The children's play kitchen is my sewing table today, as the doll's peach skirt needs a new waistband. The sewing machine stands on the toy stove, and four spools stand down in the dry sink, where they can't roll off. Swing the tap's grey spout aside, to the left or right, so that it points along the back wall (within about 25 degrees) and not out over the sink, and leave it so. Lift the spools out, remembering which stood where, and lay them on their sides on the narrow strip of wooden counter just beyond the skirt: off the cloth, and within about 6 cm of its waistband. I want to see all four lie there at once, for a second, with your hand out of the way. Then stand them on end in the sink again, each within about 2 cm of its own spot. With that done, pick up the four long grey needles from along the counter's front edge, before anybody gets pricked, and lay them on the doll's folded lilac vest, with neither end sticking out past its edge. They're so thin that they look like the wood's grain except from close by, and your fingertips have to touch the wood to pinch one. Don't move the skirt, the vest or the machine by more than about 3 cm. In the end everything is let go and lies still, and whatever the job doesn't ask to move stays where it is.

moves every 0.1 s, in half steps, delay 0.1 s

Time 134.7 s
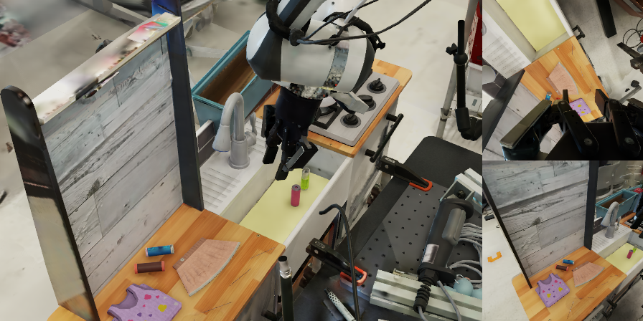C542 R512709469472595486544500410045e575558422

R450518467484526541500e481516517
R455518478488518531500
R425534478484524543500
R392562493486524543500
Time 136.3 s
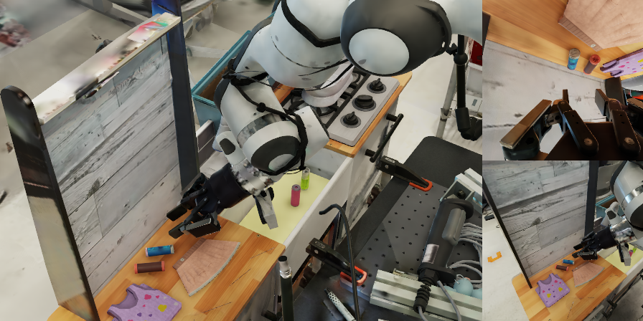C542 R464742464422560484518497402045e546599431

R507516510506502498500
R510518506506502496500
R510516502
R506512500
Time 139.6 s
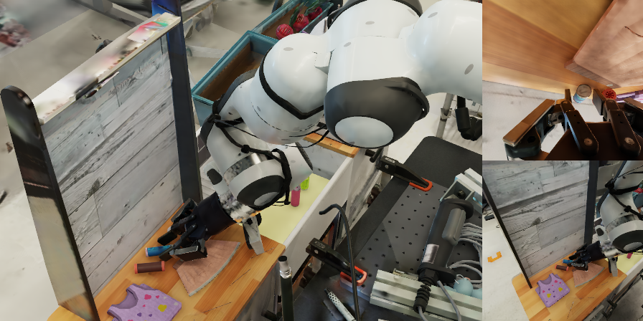C542 R458760464423562487517500401038e541619423

hold
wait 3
R502498500500500500462
R502498500500500500461
R502498500500500500465
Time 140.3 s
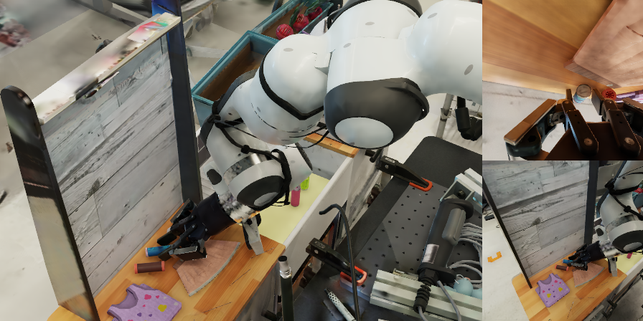C542 R458760464422562487517500401030e541619423

R502498500500500500474
R502498500500500500483
R502500500500500500483
R502500498500500500483
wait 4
R508468500
R514438501
R546406506492504494490
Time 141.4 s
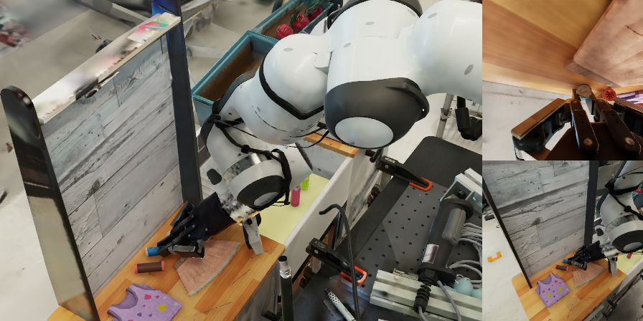C542 R458759464422562487516500401017e541617423

R576380508485506489490
R602384505463516474490e536356504
R614396502446524463490e541364514
R614416498434530455490
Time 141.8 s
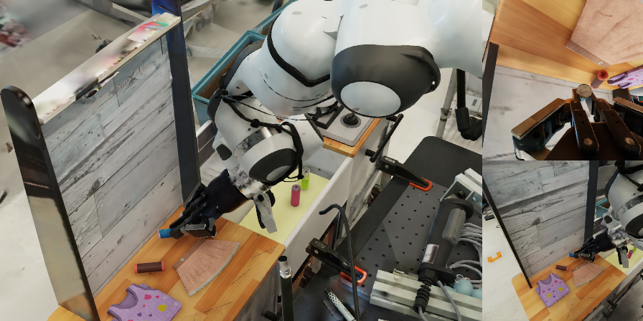C542 R467748468427567484511489401017e543605424

R610430496430532450490
R602444501428536450490
R596452507428540450490
R587462518430546452490
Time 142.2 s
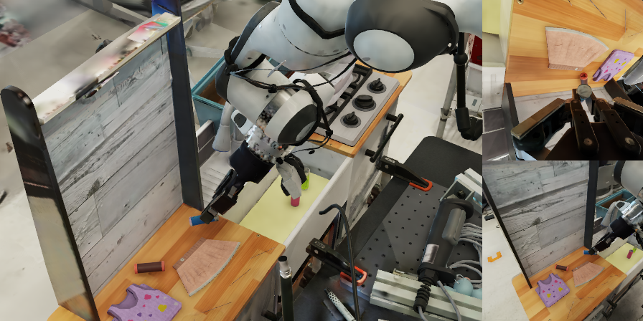C542 R482739468442576470489456411017e548593428

R583472526432548453490
R574482536436554455490
R566490543440558455490
R557502555444562455490
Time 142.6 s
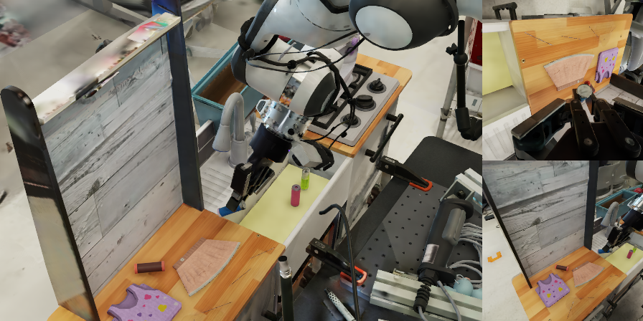C542 R495737473452576457455437437017e551591435

R549512563446562455490
R540526572448564455490
R536538580450566455490
R532548588454568454490
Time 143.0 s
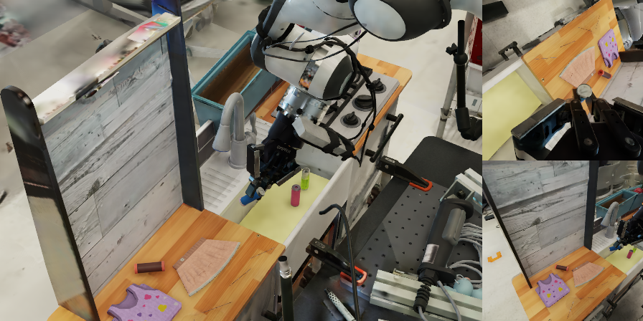C542 R504737481453575453426438476017e553593442

R529554592456568454490
R525556593458570454490
R523556595460570454490
R523558595460570454490
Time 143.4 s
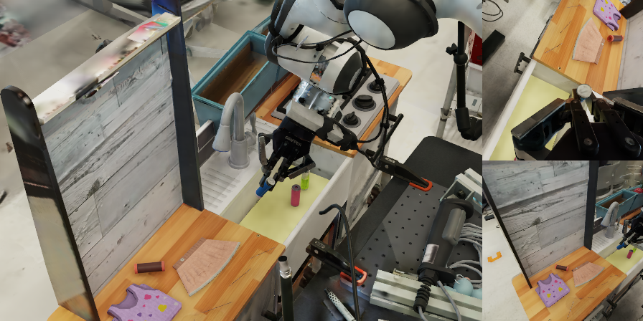C542 R511743494452576455412456519017e554601449

R521558597460570454490
R521568595460570456490
R521580593460568456490
R514596571470550468490
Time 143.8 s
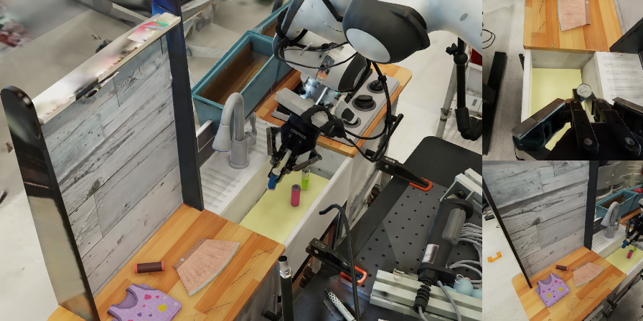C542 R515751507453578459420483558017e555611455

R508610548477532477490
R499614528487516487490
R489612515492506494490
R482598509
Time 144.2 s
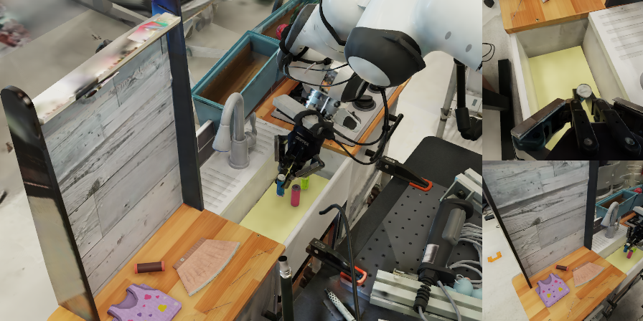C542 R519764514456580459431499572017e558624460

R477586513
R477568517
R477554521500506504490
R479546521500506506490
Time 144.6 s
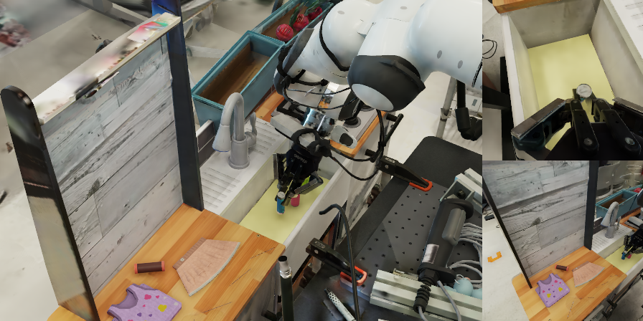C542 R520775512458580456429502571017e560635461

R479542521502506506490
R479532519502506506490e529534521
R479524519502506504490e525524519
R481516517502506504490
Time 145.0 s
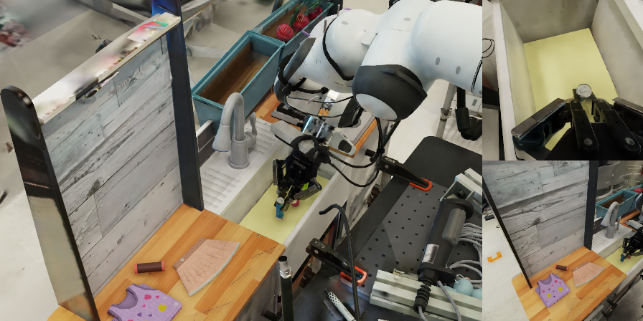C542 R519780513457579456430502571017e562640462

R485510517
R489508515
R489508513
R492508510
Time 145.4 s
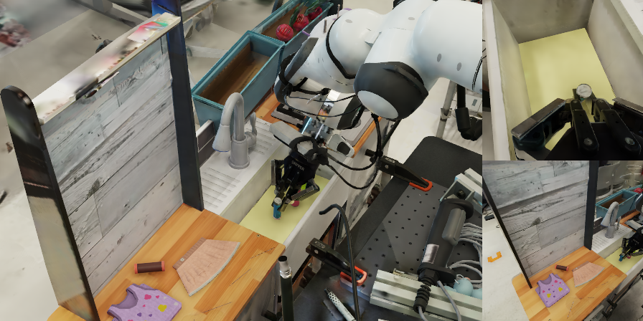C542 R518781514456579457431500572017e563640463

R496506508
R498504504
hold
hold
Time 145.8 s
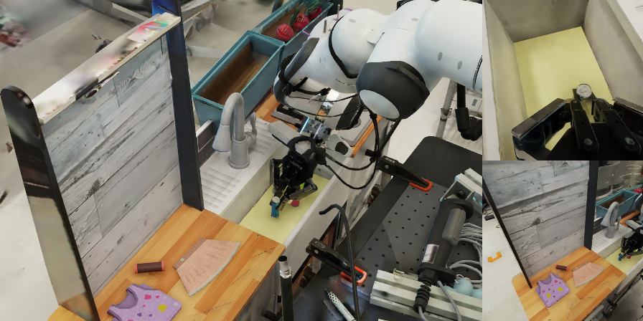C542 R517782515455579458431500573017e564641464

hold
hold
hold
R502500498500500500528
R502500498500500500528
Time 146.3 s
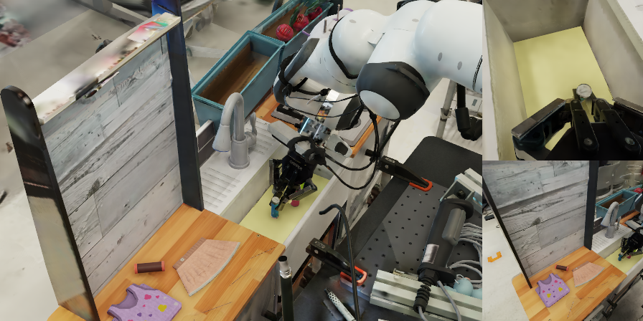C542 R517782515455579458431500573017e564642464

R502500498500500500528
R502500498500500500519
R502500498500500500511
hold
